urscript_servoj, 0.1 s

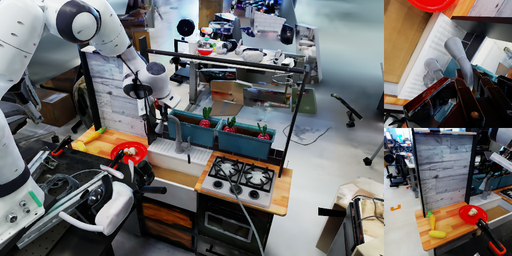R joints -25 42 12 -112 44 170 -5, 644 -162 203, 40 14 -91, 74 53 41, 22. Camera -316 -713 927, 75 32 -58, 39 -92 0
servoj([-0.4372, 0.7274, 0.2091, -1.9628, 0.7767, 2.9745, -0.0818])
rq_move(192)

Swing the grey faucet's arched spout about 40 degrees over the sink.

servoj([-0.5227, 0.7221, 0.2318, -1.9470, 0.6650, 2.8282, -0.2754])
rq_move(255)
